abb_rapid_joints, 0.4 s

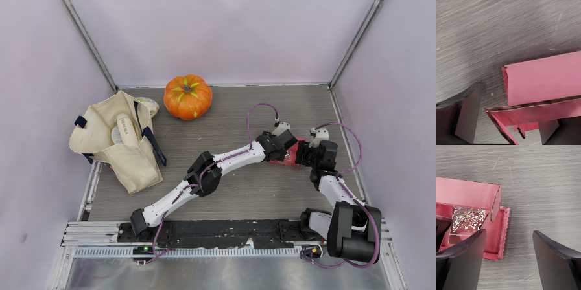R joints -10 63 19 11 -7 -4, 302 -342 69, 84 -3 -55, -4 -100 0, 60. L joints -62 155 141 -43 -27 -32, 342 -210 21, 63 -22 -75, -36 -93 -3, 65. Camera -168 12 962, 50 1 -87, -1 -100 -2
T_ROB_R: MoveAbsJ [-10.2,63.4,19.4,10.6,-7.0,-4.2], vmax, fine, tool0;
T_ROB_R: g_MoveTo 59.6;
T_ROB_L: MoveAbsJ [-61.6,155.3,141.4,-42.7,-27.3,-31.9], vmax, fine, tool0;
T_ROB_L: g_MoveTo 65.0;

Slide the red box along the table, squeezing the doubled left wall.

T_ROB_R: MoveAbsJ [-10.0,63.2,17.0,15.1,-8.6,-4.4], vmax, fine, tool0;
T_ROB_R: g_MoveTo 60.1;
T_ROB_L: MoveAbsJ [-61.5,156.0,141.2,-44.9,-25.9,-31.4], vmax, fine, tool0;
T_ROB_L: g_MoveTo 64.7;
